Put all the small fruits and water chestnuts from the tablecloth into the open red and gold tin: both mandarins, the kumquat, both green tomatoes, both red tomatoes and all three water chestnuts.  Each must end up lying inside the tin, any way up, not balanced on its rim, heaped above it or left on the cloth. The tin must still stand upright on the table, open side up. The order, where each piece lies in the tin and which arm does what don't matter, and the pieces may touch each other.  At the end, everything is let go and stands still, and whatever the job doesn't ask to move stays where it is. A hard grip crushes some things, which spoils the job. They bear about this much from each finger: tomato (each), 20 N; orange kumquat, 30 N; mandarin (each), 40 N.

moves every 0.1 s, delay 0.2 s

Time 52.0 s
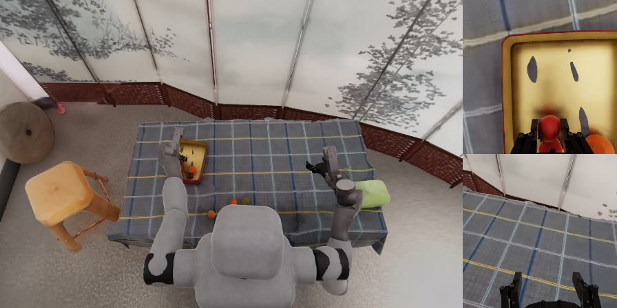C560 R589784401482557580597496524070e586777275 L427841433505594534599500484029e441758334

L501507501
L500504500500499500516
L499502500500499500516
L500500500500500500512
hold
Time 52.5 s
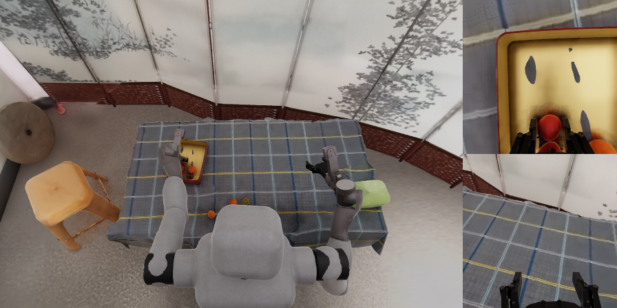C560 R589784401482557580597496524070e586777275 L427844433505594534599500484043e441757335

hold
hold
hold
L500488500
L500475500
L503465497501502500500
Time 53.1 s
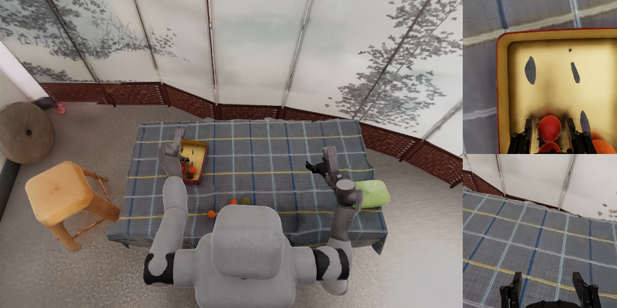C560 R589784401482557580597496524070e586777275 L427840432506594533599500484045e441759333

L507463492502504500500
L511477481503505500500
L513490473503506501500
L516499468502506500500
L517500468502506500500
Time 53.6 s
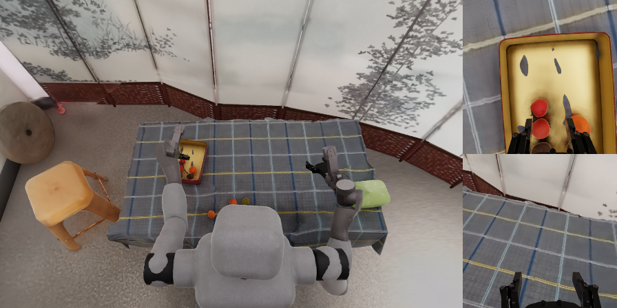C560 R589784401482557580597496524070e586777275 L432828426509593535598499478045e440767323

L516501468502506500500
L517502468502506500500
L517502467502506500505
L518502467501506500505
L517502467501506500500
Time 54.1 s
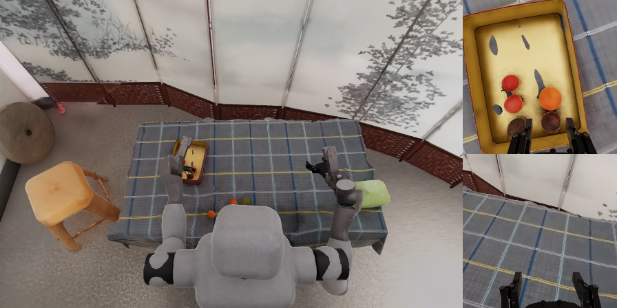C560 R589784401482557580597496524070e586777275 L442828408515591538594499467048e438777304

L518501468502506500500
L518501467502506499500
L519501467502506499500
L519501467502506499500
L520501467502507499500
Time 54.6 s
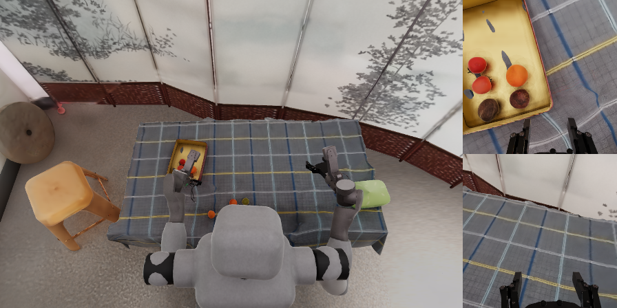C560 R589784401482557580597496524070e586777275 L450828392519590539590499457049e437781287

L520501467501506499500
L520501467501506499505
L520501468502506499505
L520501467502506499500
L521501467501506499500e498494466
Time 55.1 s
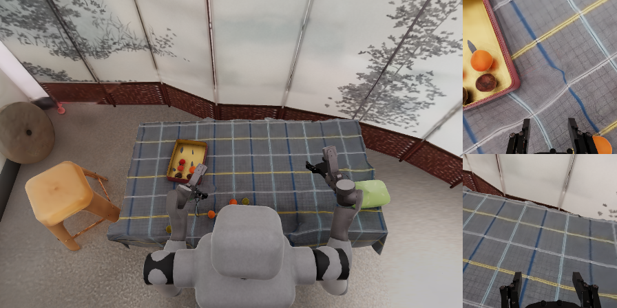C560 R589784401482557580597496524070e586777275 L458828378524588540586500448053e438781273

L513501480500504499500e496496480
L510503482501504499500
L510503481502504500500
L511504478500503499500
L508502488
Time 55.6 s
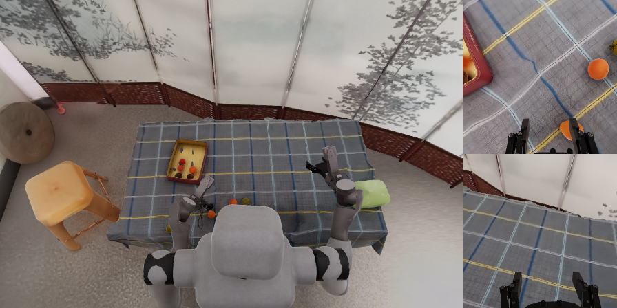C560 R589784401482557580597496524070e586777275 L465829365529587540581500441054e439779260

L506504492
L506506492
L507507491500501499500
L506505493e497497493
L504505494e496497494
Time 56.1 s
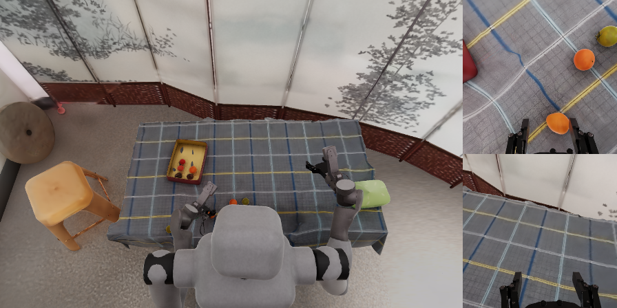C560 R589784401482557580597496524070e586777275 L468831361530587540580499440054e440778254

L503505493
L504505494
L504505494500501500500
L503503496
L502502498
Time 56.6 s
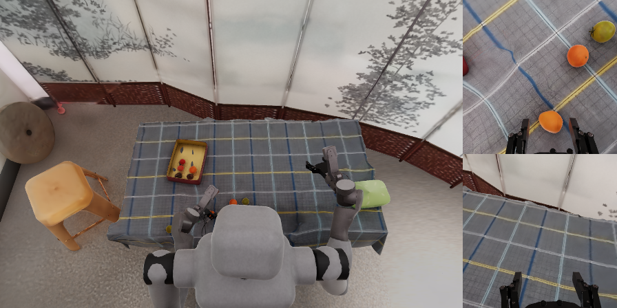C560 R589784401482557580597496524070e586777275 L469833359530587540580500440054e440777252

hold
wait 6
L501508500
L501516500
L500523499
L499525498e495500501
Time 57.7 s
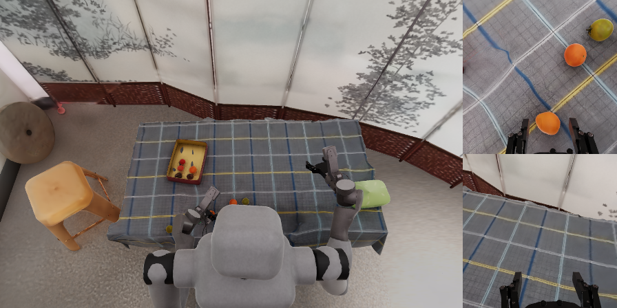C560 R589784401482557580597496524070e586777275 L470837359531586540579500439054e440776251

L499519498499500500494e490500501
L497513498500501501494
L498505500500500501488
L499503499500500500488
L499501500500500500488e489500502
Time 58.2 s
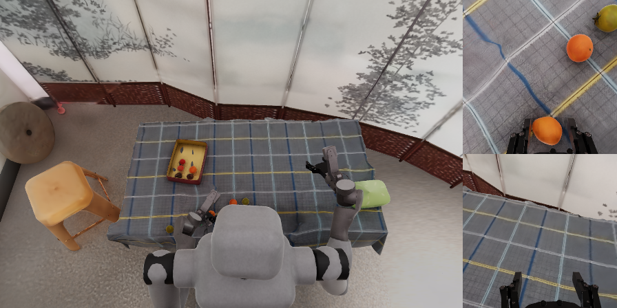C560 R589784401482557580597496524070e586777275 L470844358531587540579500439046e439776252

L499501500500500500488e487500502
L497501500500501501488
L498501499500500501488
L499499500500499501494
L499497500500500500494
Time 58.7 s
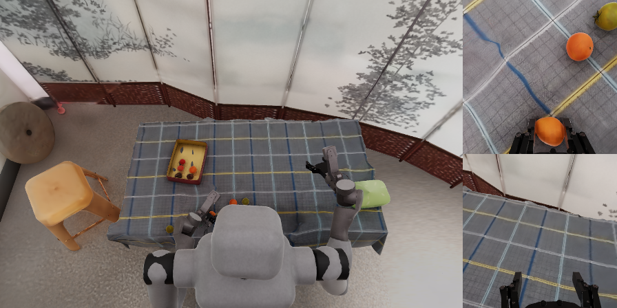C560 R589784401482557580597496524070e586777275 L470845358530587540579500439037e437776252

L500486500500500500494e487499502
L500475500500500500504e485499502
L497461509
L493453516
L494469515
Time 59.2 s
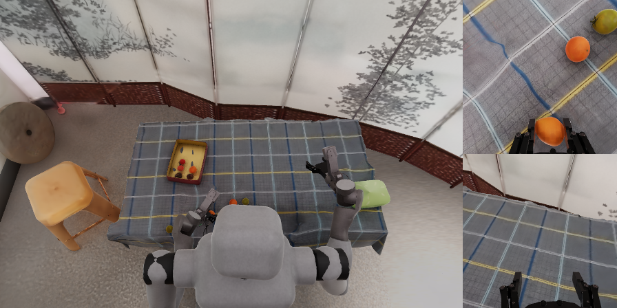C560 R589784401482557580597496524070e586777275 L470836358531587538580498440037e434776253

L498489507
hold
hold
hold
L497499508499498501500
L493497518498496501500
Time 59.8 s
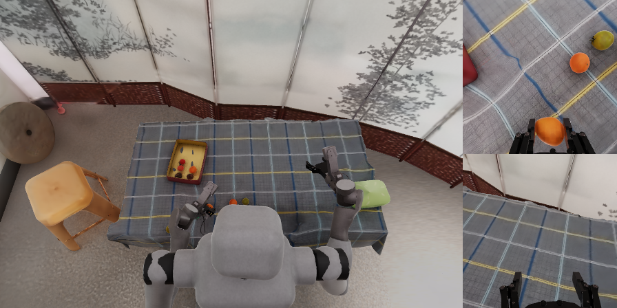C560 R589784401482557580597496524070e586777275 L468828362530587540580500440037e430778260

L490495529499495501500
L487496535499494501500e508509534
L487496536498493501500e511508535
L488496537498492500500
L487497537499492500500
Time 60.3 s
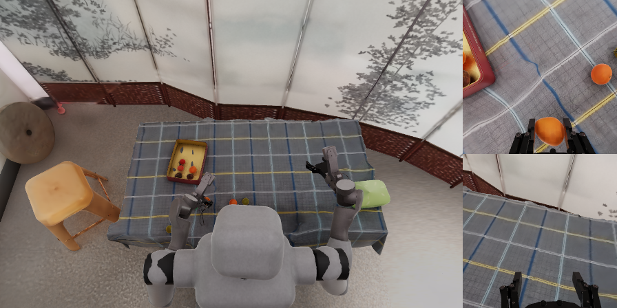C560 R589784401482557580597496524070e586777275 L463828374525589539585499447037e433780271

L488498536498492500500
L489499535498493500500
L490498537498493500500
L487498536498492501500
L490498536498492499500
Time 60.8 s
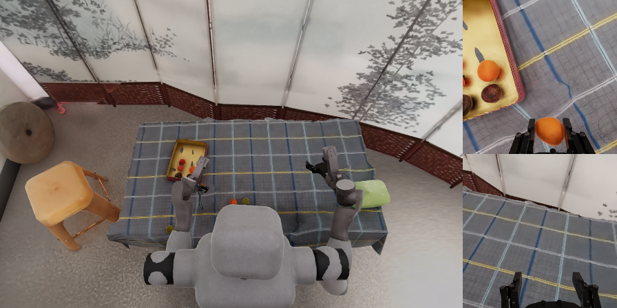C560 R589784401482557580597496524070e586777275 L456828394516591538592500460037e443781290

L489498536498493499500
L488498535498493500500
L487498536498492501500
L489498535498492500500
L489498535498493500500
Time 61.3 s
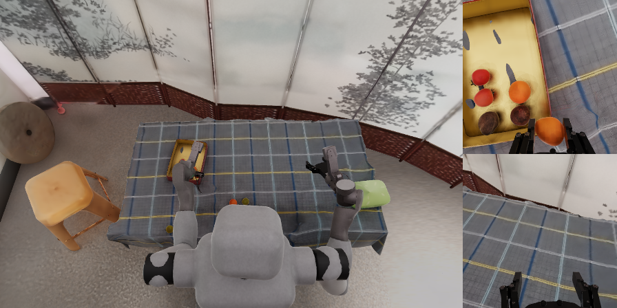C560 R589784401482557580597496524070e586777275 L450828409511593536596500472037e450776306

L488498535498493500500
L489502535498493500500
L490505534499494500500
L496515524499497499500
L499520514
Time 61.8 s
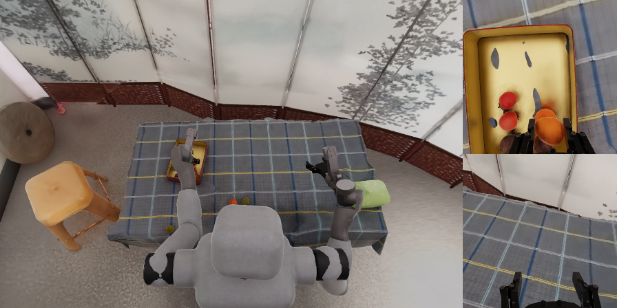C560 R589784401482557580597496524070e586777275 L443829427504594534599501484037e454767323

L500521506
L500517503
L500513501
L499511500
L499508500e492501500
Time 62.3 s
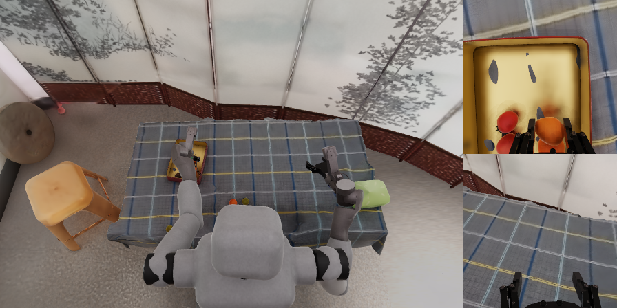C560 R589784401482557580597496524070e586777275 L444839430505594533599500484037e454761330

L498507501e491501500
L495508499
L498508499
L498506501
L498504501500500500516
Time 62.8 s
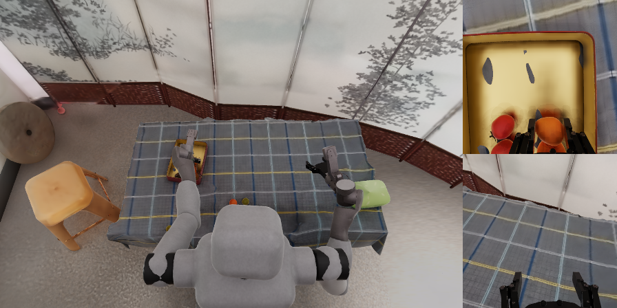C560 R589784401482557580597496524070e586777275 L444842430505594533599500484037e452761331

L498501501500499500516
L498499501500499500512
Le495502499
Le495502498
L495501499
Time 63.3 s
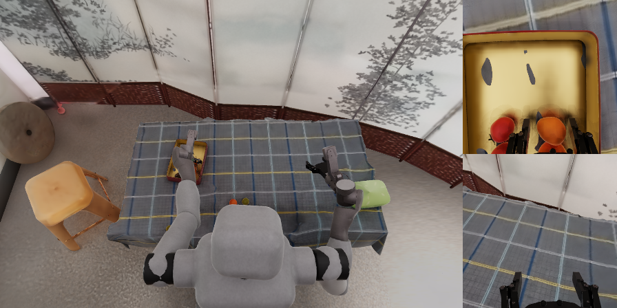C560 R589784401482557580597496524070e586777275 L444843431506594534599499484052e452760331

L499501499
hold
hold
hold
hold
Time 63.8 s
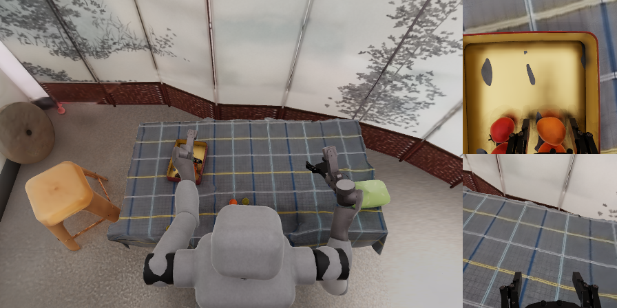C560 R589784401482557580597496524070e586777275 L443843431505594533599500484052e451761331

hold
hold
L500487500
L500474500
L503464499502503500500
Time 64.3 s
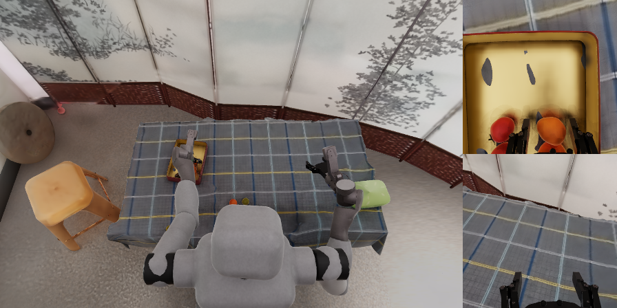C560 R589784401482557580597496524070e586777275 L444840430506594532599499485052e450762329

L508462494503505500500
L514477484503507500500
L521490478503508500500
L523498474502507500500
L524499474503507500500
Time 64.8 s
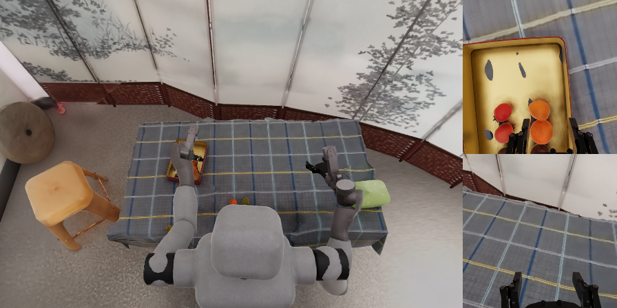C560 R589784401482557580597496524070e586777275 L450828423510593535597499475052e449769320

L528500474503507499500
L528501473502508499500
L528500473502508499500
L527500473502508499500
L525501473502507499500
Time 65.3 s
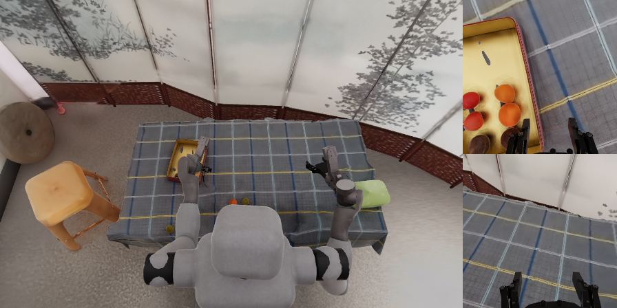C560 R589784401482557580597496524070e586777275 L462828411516592537593499464052e450777307

L524500474503507499500
L526500473503508499500
L527500473502508499500
L528500473502507499500
L527500473502507499500
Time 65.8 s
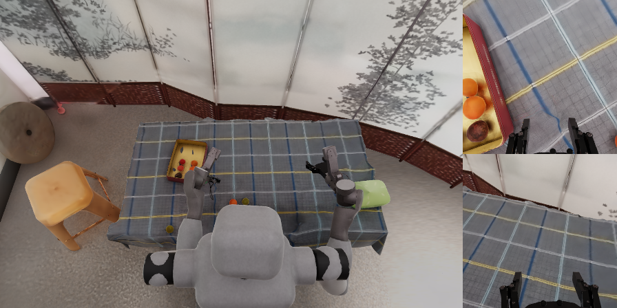C560 R589784401482557580597496524070e586777275 L475828396522590538587499451052e450781292

L528500473502508498500e498503476
L527500474502508498500
L525500474502507500500
L515500484501504500500
L515501486501504499500
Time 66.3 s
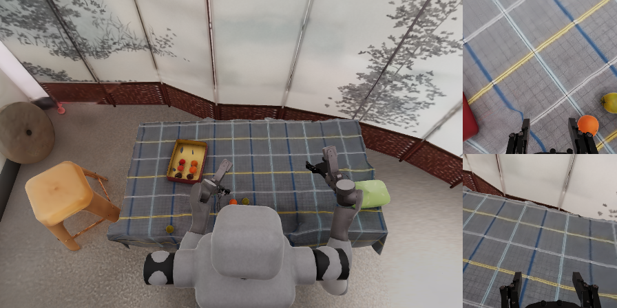C560 R589784401482557580597496524070e586777275 L487829383528588538580500441052e450782281

L516501485502505499500
L518502483501505499500
L511501490
L508503494
L508505494501501499500
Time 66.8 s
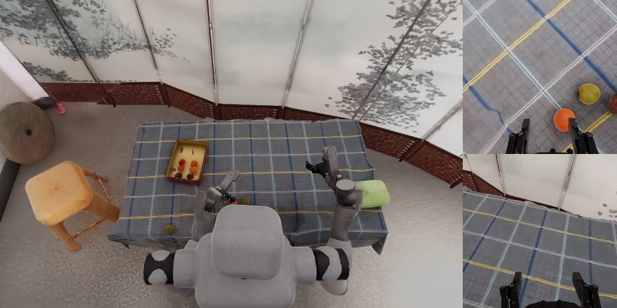C560 R589784401482557580597496524070e586777275 L492830377531587537577500436052e450782275

L509505493e497500494
L507505494e494500497
L503505496
L504505495
L505504495500501500500
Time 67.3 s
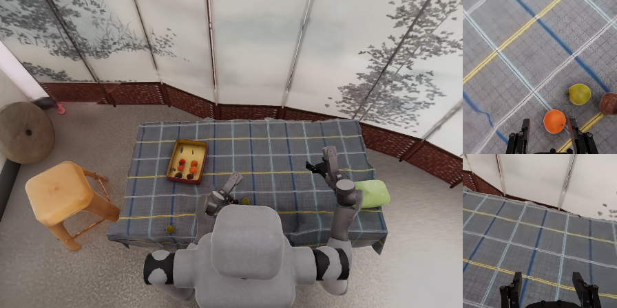C560 R589784401482557580597496524070e586777275 L495832374532587538576500435052e451782272

L507504495
L505502498
L503500499e496500500
L502499500e495501501
hold
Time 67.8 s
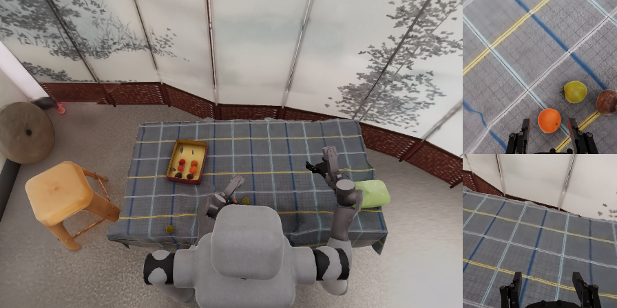C560 R589784401482557580597496524070e586777275 L497834372533587537576500435052e451781271

hold
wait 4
L500508501
L500516502
L499523500
L500525499e496500500
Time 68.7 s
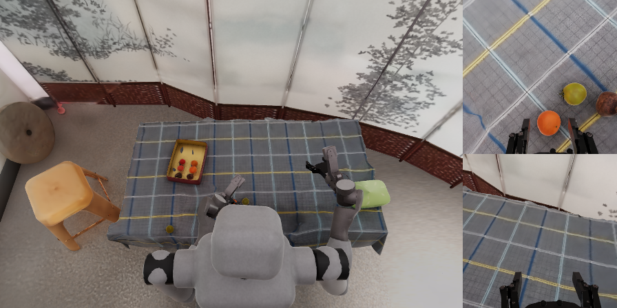C560 R589784401482557580597496524070e586777275 L497836374533586538575501434052e450782271

L500520498499500499494e492501502
L498514499500501501494
L499506499500500501488
L499503499500500500488
L500501500500500500488e490501503
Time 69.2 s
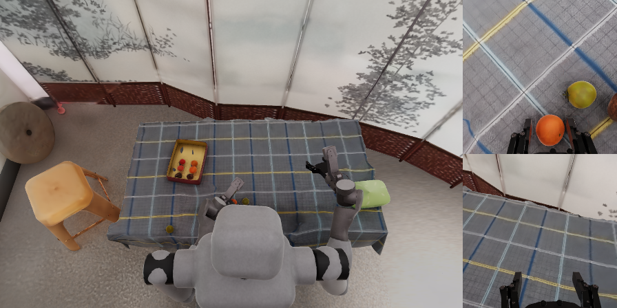C560 R589784401482557580597496524070e586777275 L497844373533587538575500434044e449782271

L500501499500500500488e489501504
L499502500500501501488
L499502499500500500488
L500499500500500500488
L500497499499500500494e491501504
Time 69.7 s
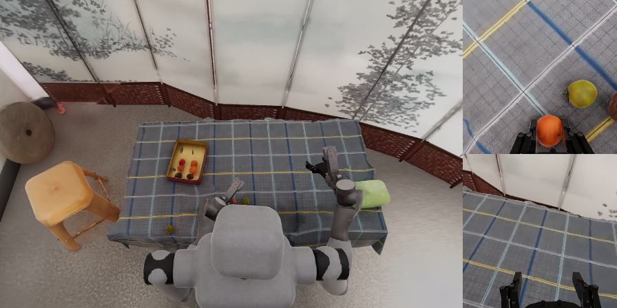C560 R589784401482557580597496524070e586777275 L497845373533586538575500434031e447782272

L500486500500500500494e487501505
L499475501501500500494
L495461507501501500504
L489454512
L490469513
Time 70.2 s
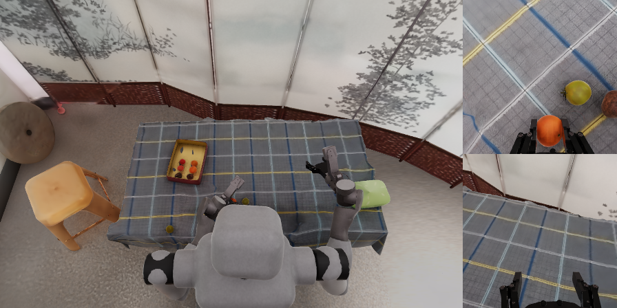C560 R589784401482557580597496524070e586777275 L495834373533587536575498434031e443782275

L497488506
hold
hold
hold
hold
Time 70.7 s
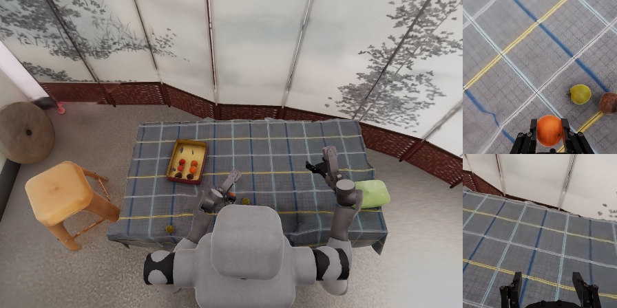C560 R589784401482557580597496524070e586777275 L494828376533586538575500434031e439782279

hold
hold
hold
hold
L494499508500498500500
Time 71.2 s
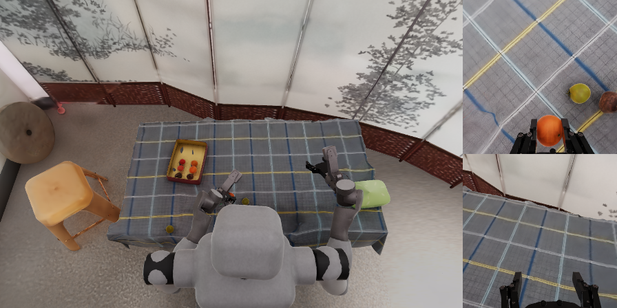C560 R589784401482557580597496524070e586777275 L494828376533587538575500434031e439782280

L487498516500496500500
L480498525500493500500
L478498529499492500500
L479497528499492500500
L480498528500492499500
L479500529500493499500
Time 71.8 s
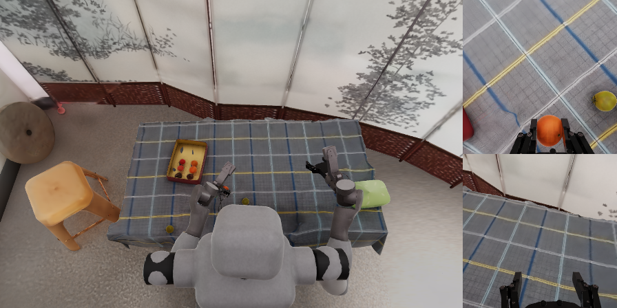C560 R589784401482557580597496524070e586777275 L485827387528587540582500442031e441782285

L479500529499493500500
L478499529499492500500
L478499530500492500500
L479500528500493500500
L480500528499493499500
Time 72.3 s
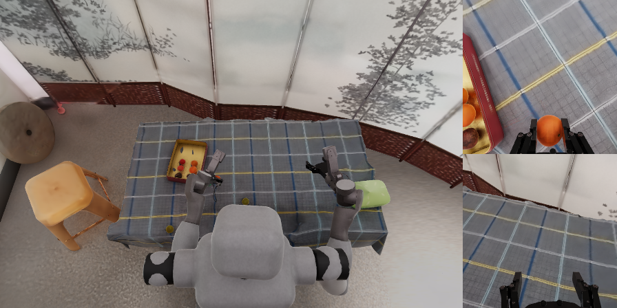C560 R589784401482557580597496524070e586777275 L474827402522587543588500453031e444780295

L479499529499493499500
L479499529500493500500
L480499529500493500500
L480500529499492499500
L480499528500492499500
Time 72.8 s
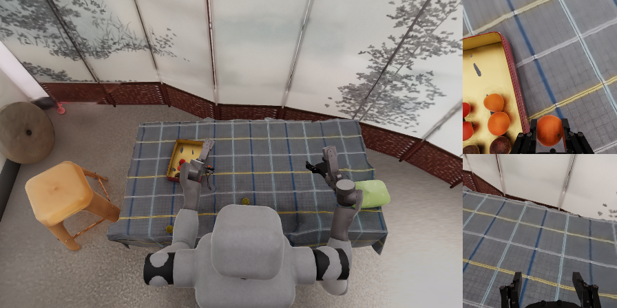C560 R589784401482557580597496524070e586777275 L462827418516588545594500466031e447776308

L481499527500493499500
L482500527499493500500
L481500528499493500500
L482499529500493499500e497481528
L481504527500494499500e495480527
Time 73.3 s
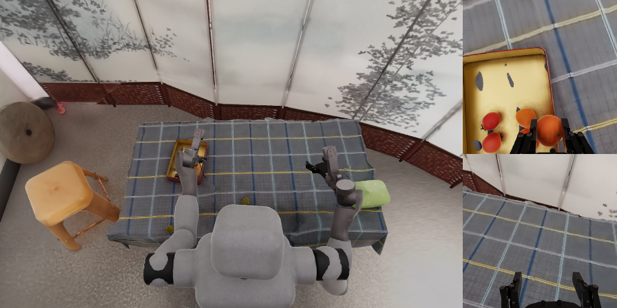C560 R589784401482557580597496524070e586777275 L452827432510588546598500479031e449769321

L478509526499495500500
L486518517499497499500
L494522509
L497523503
L498513501
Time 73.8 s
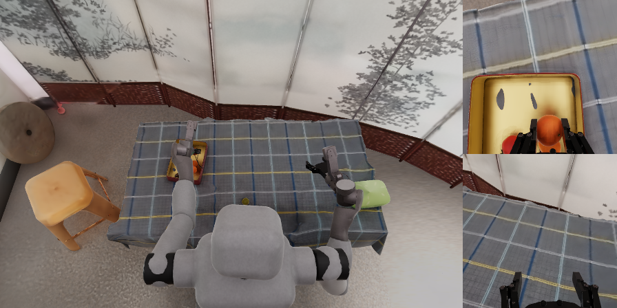C560 R589784401482557580597496524070e586777275 L445833442508588547599500484031e448761330

L499509500
L500511500
L500513498
L501510499
L500508500e493497502
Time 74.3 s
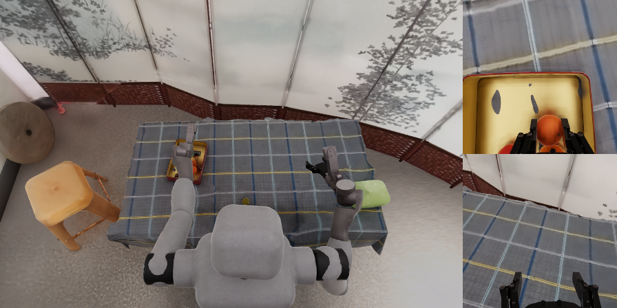C560 R589784401482557580597496524070e586777275 L445839442508588547599500484031e447759333

L500508500e492497502
L497509499
L500508499
L501504499500500500516
L500502499500500500516
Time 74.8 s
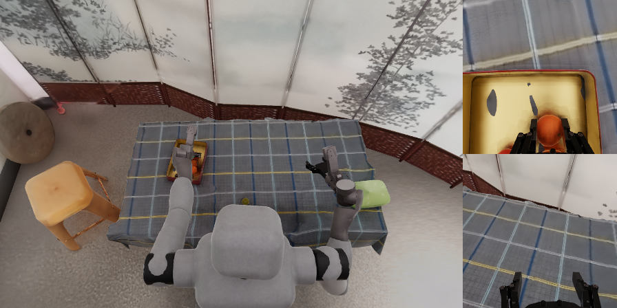C560 R589784401482557580597496524070e586777275 L445843442508588547599500484031e445757334

L500501500500500500512
L501502499
hold
hold
hold
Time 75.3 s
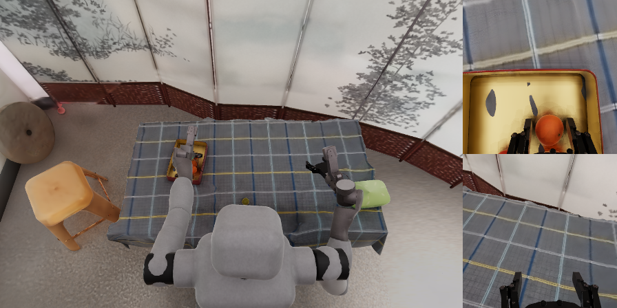C560 R589784401482557580597496524070e586777275 L445842442508588546599500484047e445759333

L501488499
L500474500
L499465496
L498463490501502501500
L494477478501503501500
L490490469501503501500
L490500463500503501500
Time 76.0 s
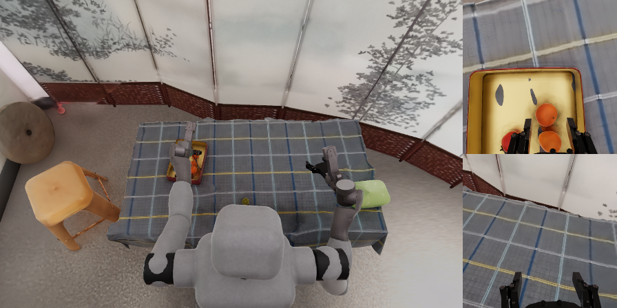C560 R589784401482557580597496524070e586777275 L444828436510588547598499482047e442766324

L490501463
L490501464501503501500
L491502464501503500500e479514464
L491503462500503501500
L490502462500503502500
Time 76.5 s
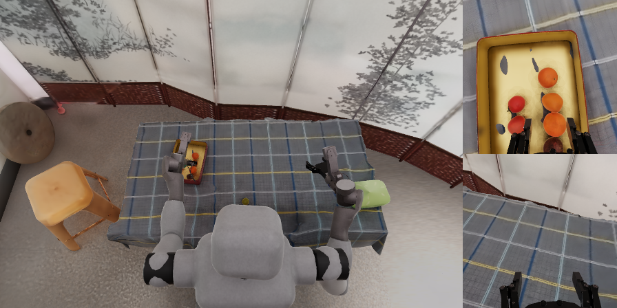C560 R589784401482557580597496524070e586777275 L439828418512587547597499477047e434776307

L492502463500503500500
L491502463500503500500
L489501463
L490501463500502500500
L491502463500503500500
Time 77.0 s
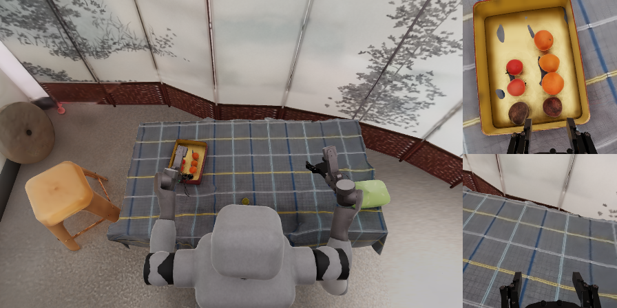C560 R589784401482557580597496524070e586777275 L435828402513587547596500473047e426779291

L490502463499503501500e495500464
L491501463499503500500e498499465
L491501464500502500500
L490502462500502501500
L491501462500502500500
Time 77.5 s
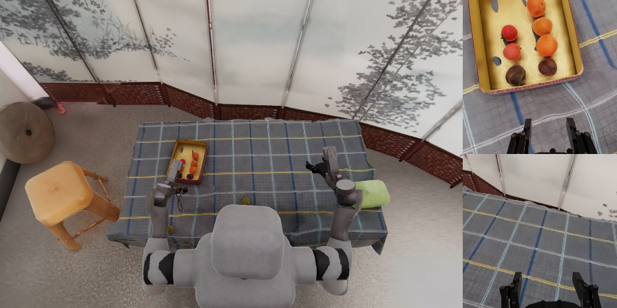C560 R589784401482557580597496524070e586777275 L430828384516587546595500468047e422778273

L491501463500503500505
L490501463500503500505
L490502462
L490502462499502501500
L491501462500503500500
